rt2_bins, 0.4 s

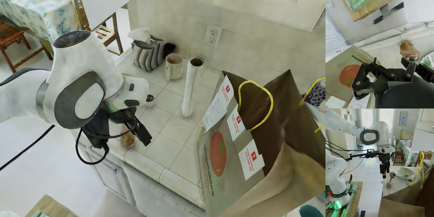R 385 -34 200, 15 -24 -96, 37 91 -17, 88. Camera 115 -264 762, 54 30 -78, 49 -87 0

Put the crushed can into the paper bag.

0 143 153 125 134 117 70 0
